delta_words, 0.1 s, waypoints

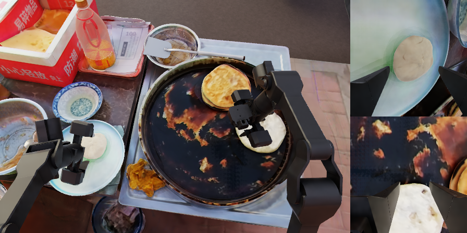R 213 673 309, -24 97 -4, -23 -2 97, 51. L -281 704 245, 12 88 46, 21 -48 85, 86. Camera 753, 0 89 46, 100 0 0

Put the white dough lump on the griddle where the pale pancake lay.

R right 0 tipaway 0 open 1 L left 5 up 2 away 2 cw 10
